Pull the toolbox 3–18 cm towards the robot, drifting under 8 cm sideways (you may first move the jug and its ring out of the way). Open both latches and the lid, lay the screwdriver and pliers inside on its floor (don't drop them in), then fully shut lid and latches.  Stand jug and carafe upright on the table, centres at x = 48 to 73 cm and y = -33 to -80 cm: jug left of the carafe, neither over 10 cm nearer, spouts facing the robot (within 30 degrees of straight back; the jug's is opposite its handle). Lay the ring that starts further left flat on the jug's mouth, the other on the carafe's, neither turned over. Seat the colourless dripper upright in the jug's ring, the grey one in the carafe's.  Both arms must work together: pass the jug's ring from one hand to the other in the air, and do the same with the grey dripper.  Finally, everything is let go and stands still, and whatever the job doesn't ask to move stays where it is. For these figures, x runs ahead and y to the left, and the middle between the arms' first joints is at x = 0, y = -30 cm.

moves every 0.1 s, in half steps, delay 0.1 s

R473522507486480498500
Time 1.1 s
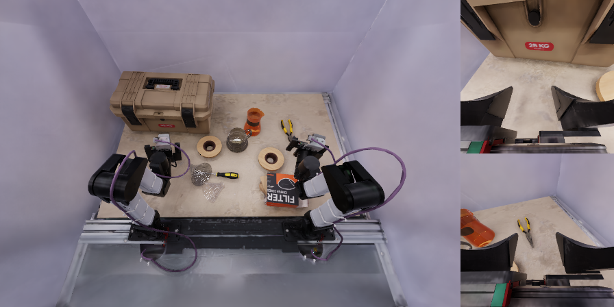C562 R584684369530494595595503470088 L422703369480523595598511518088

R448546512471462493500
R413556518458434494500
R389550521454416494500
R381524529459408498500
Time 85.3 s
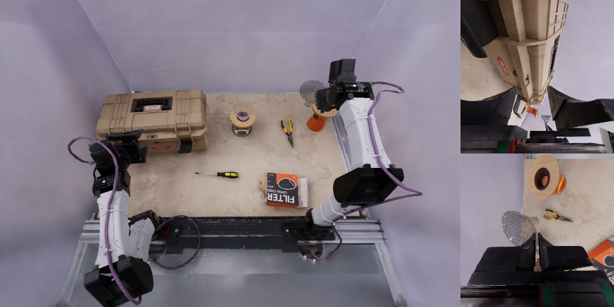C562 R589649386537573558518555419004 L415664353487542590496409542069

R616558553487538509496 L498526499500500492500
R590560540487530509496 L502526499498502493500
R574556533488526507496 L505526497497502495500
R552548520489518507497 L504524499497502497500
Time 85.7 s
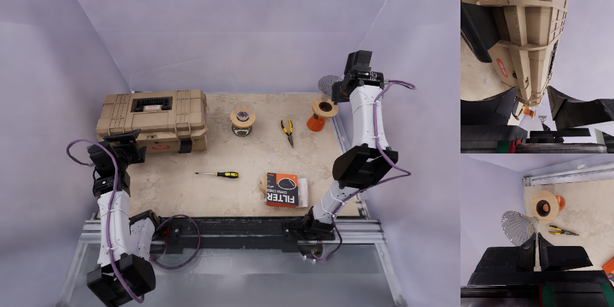C562 R607652395545574550502555416004 L413664354486541590493409540069

R536540513490514505496 L507524498497504497500
R522538504490508505496 L504524499495504496500
R513536500490506505496 L504516499
R507538498488504505496 L502508501
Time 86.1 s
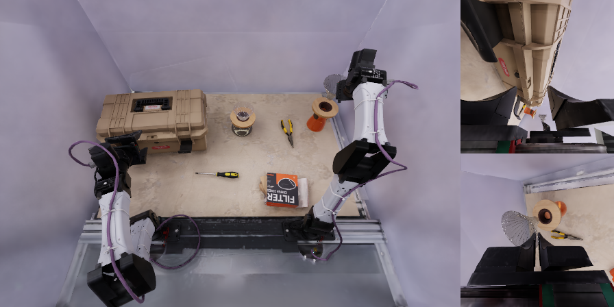C562 R612653398547574547497555417004 L414666353487542590492409541069

R507538498488504505496 L500504500
R507538498488504505496 L498504499
R506538500488504505497
R504538499490504505496
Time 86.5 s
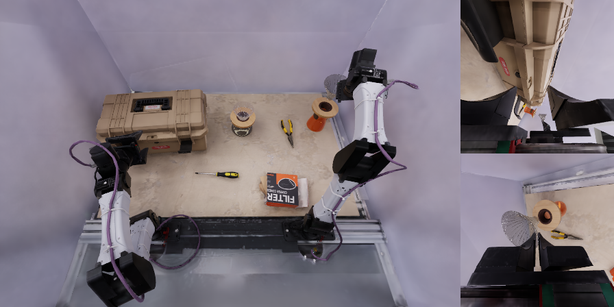C562 R612654398547575547496554416004 L414667353488542590492409541069

R503526497493502502496
R501510496
hold
hold
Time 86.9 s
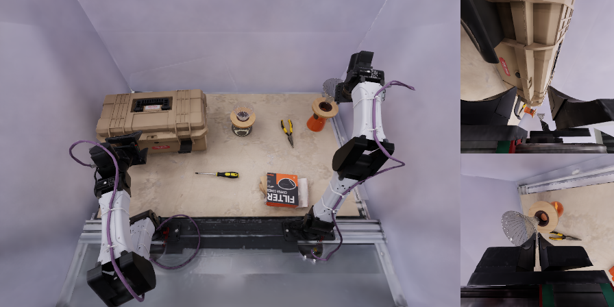C562 R613658398547577543494551414004 L414667353488542590491409542069

hold
hold
R501494498
R500490500
R500486500
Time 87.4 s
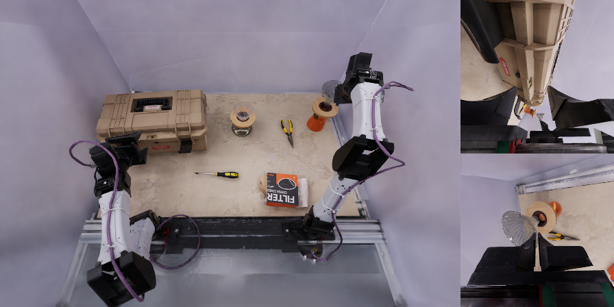C562 R613659397546578542494549413004 L414667353488542590491409542069

R500486500
R500486500
R500486500
R500488500
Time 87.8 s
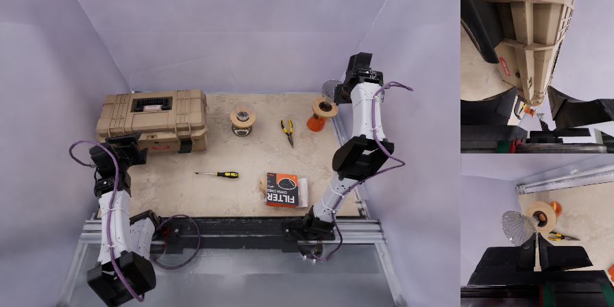C562 R613659398546578542494550414004 L414667353488542590491409542069

R500490500
R500496500
hold
hold
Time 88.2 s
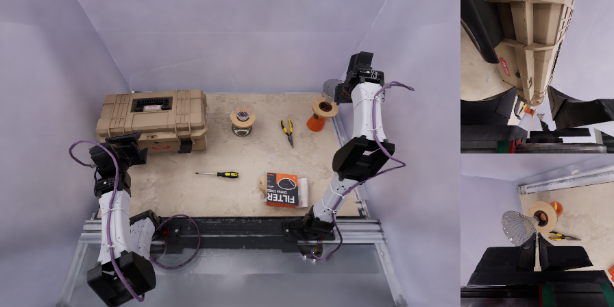C562 R613658397547577543494551414004 L414667353488542590491409542069

R497508495490500505496
R494516492483500509497
R497516497480500511496
R498534508480500511496
R496558505478500512496
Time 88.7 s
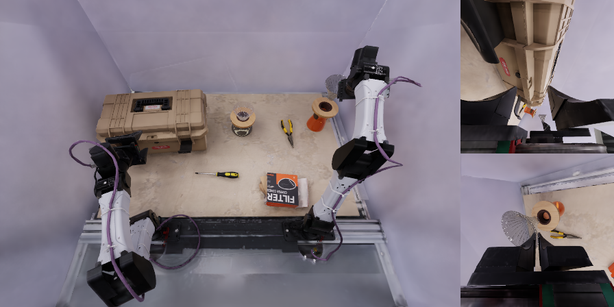C562 R614652398547577544494552415004 L414667353488542590492409542069

R493564502478500510496
R492552500483500509496
R493538504489500507496
R492532506491500508496
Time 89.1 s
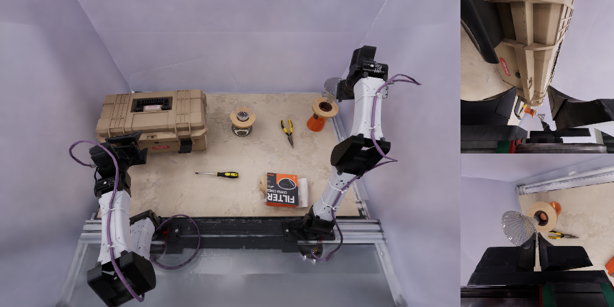C562 R614655398546580539493547412004 L414667353488542590492409542069

R494534507491500508496
R493542508494500507497
R494550513494500507496
R494558513494498507496
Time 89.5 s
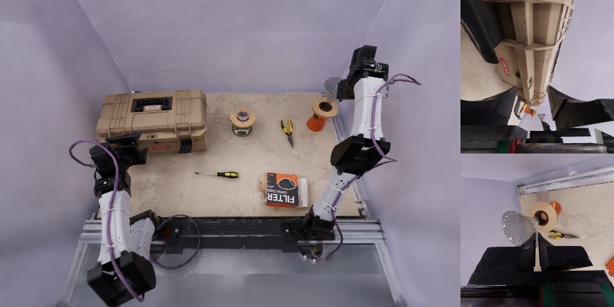C562 R614656398546580539493547412004 L414667353488542590492409542069

R494552513496498505496
R494552513
R493550510
R493540504503498505497
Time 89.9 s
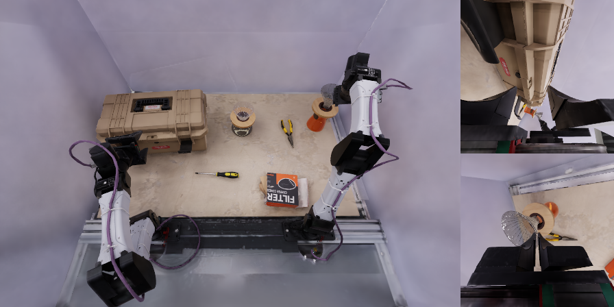C562 R614665398545582535492542410004 L414667353488542590492409542069

R491520502505498504497
R491500502508498502496
R492498500
R492498500
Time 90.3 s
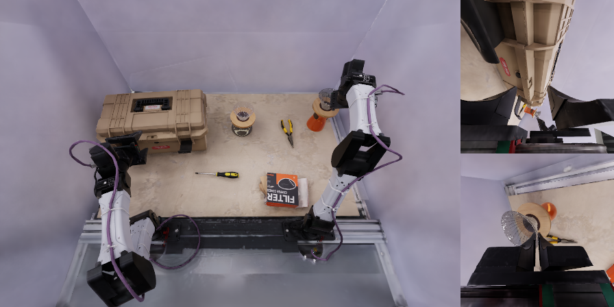C562 R614670398545582535492543410004 L414667353488543590492410542069

R492498500
R492498500
R492498498
R492498498
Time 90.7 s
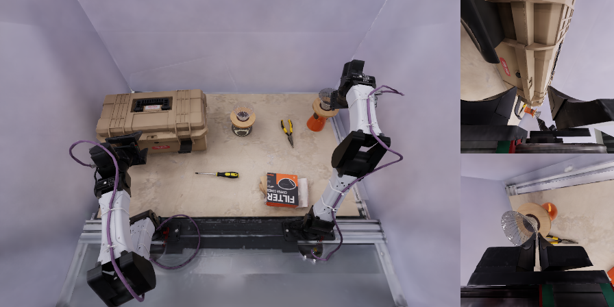C562 R614670398545582536492543410004 L414667353488543590492410542069

R492498498
R494496498
R496498499
hold
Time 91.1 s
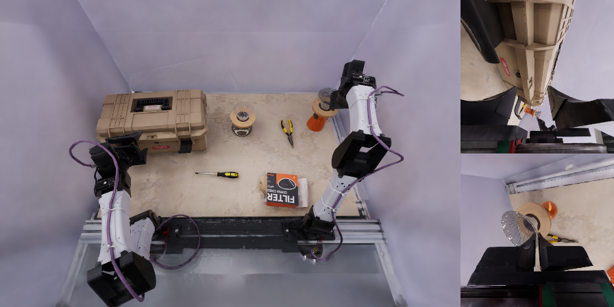C562 R613670398544582537492544411004 L414667353488543590492410542069

hold
hold
hold
R500500500498500499526
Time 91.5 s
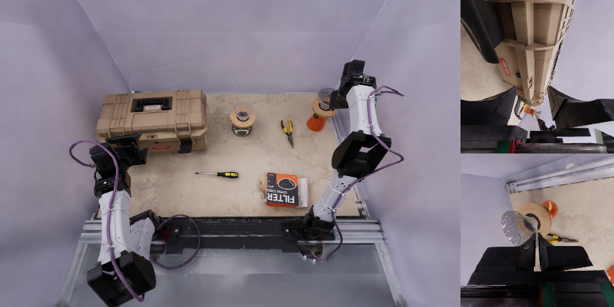C562 R613670398543582537492544411004 L414667353488543590492410542069

R500500500498500499526
R500500500498500499522
hold
hold
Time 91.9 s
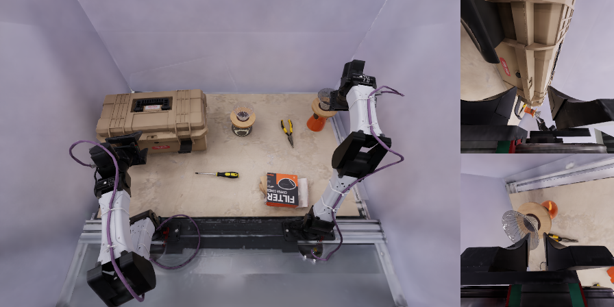C562 R613670398543582537492544411029 L414667353488543590492410542069

hold
hold
R498494485 L496498513500498500500
R498484472493500502500 L492496527499496502500
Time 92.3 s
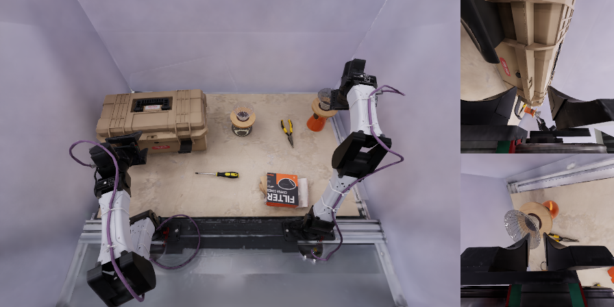C562 R613669398544582538492545411029 L414667353488543590492410542069

R497464461493500502500 L490492539498496501500
R499442456 L491482550
R502434459 L493456550511498503500
R501440461500500500500 L494438548519498506500
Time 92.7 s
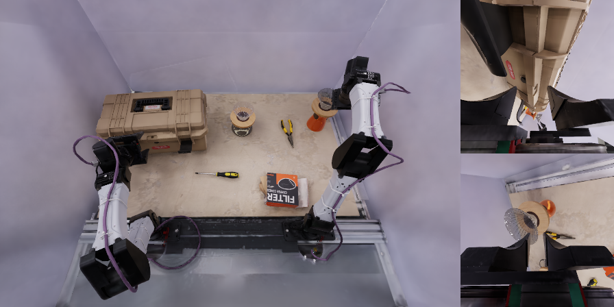C562 R613664395543583536492543410029 L413673356488551585490414550069

R499460468 L494420542527498508500
R499478475 L494416540529498507500
R498492485496498501500 L497422537527498506500
R500500492 L498428533526498504500
